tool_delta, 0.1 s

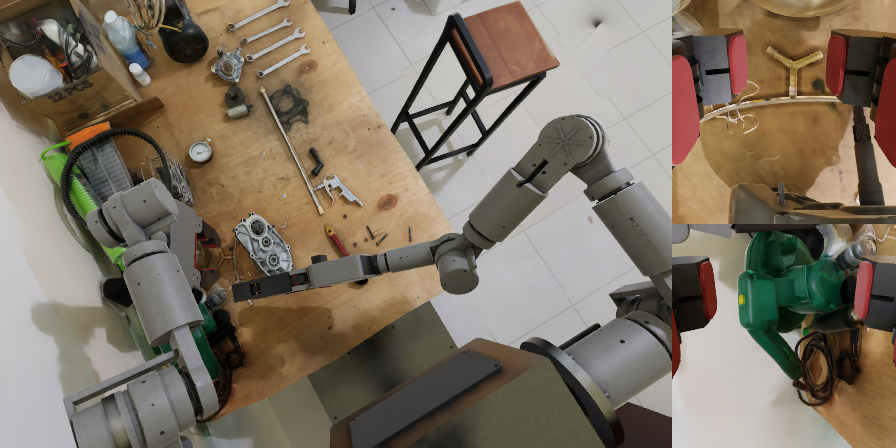R -180 891 6, -92 34 -18, 34 94 6, 106. L -321 1005 92, 3 100 0, 1 0 100, 66. Camera 1056, 1 98 18, 100 -1 0

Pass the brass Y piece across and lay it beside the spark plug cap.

R500500500500500500500 L501501504500501501506
